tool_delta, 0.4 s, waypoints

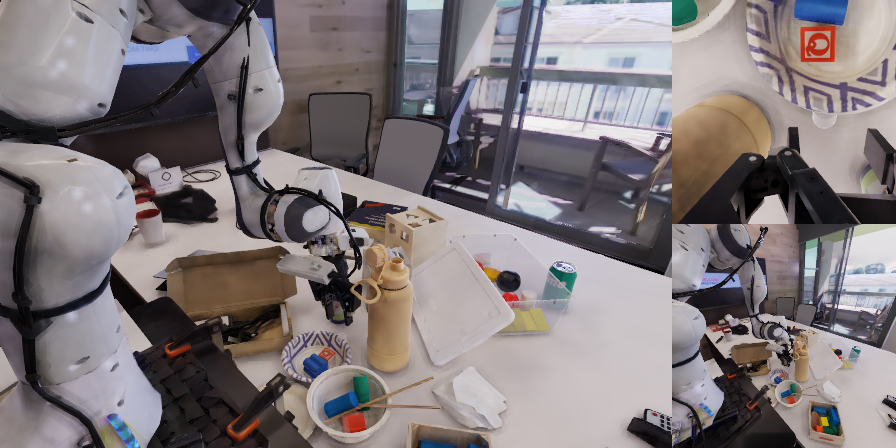R -5 572 684, 11 98 -16, -76 19 62, 51. Camera 652, -1 44 90, 100 2 0

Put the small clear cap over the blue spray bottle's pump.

R495504508498500500501
